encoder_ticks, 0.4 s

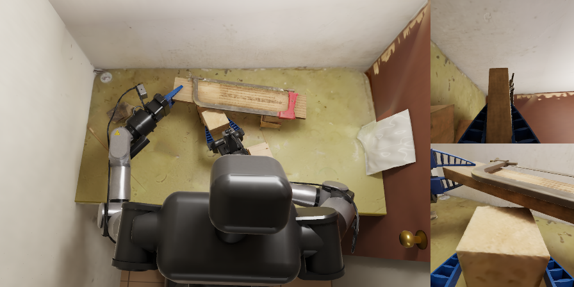R joints -30 -35 73 -113 50 54 -4, 401 40 133, 86 45 -21, 47 -89 0, 79. L joints -11 25 6 -86 -69 -44 -90, 509 180 193, 77 -64 -4, 0 -7 100, 21. Camera -27 28 1275, 30 1 -96, 4 -100 0
1708,1649,2875,766,2622,2660,2008,79,1920,2333,2113,1065,1263,1546,1021,21

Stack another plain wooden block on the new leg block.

1698,1666,2871,783,2610,2667,1998,39,1920,2333,2113,1065,1263,1546,1021,0
